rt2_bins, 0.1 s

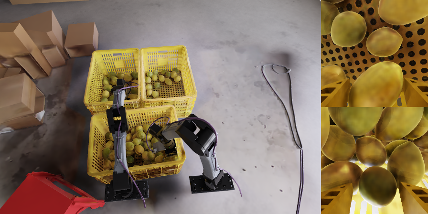R 217 -38 142, 5 -19 -98, 99 11 3, 56. L 582 267 95, 21 15 -97, -22 -95 -20, 62. Camera -135 43 1158, 54 -3 -84, -8 -100 -1

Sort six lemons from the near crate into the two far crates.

0 128 128 128 128 128 128 101 127 128 126 128 128 128 149
